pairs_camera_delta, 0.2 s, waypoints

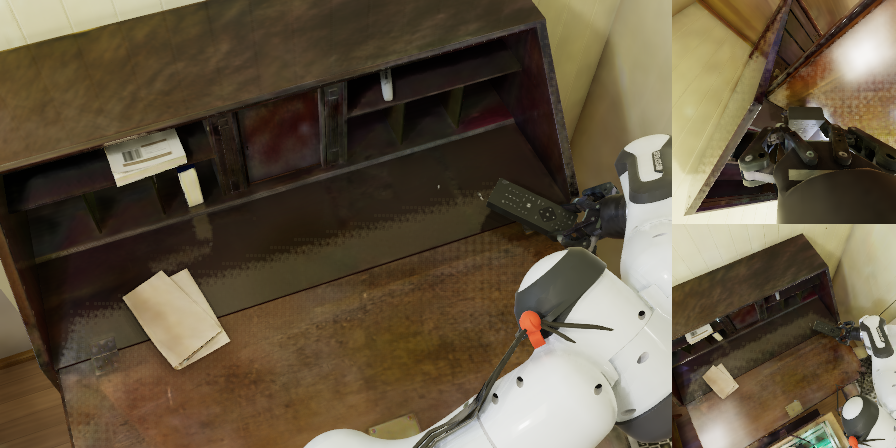R 403 -2 1392, -55 8 83, -46 80 -38, 58. Camera 1198, -1 -56 -83

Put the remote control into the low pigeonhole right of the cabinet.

position x=-10 y=+1 z=-19 rotation rx=-1.6 ry=-1.6 rz=+1.6 grip=-40
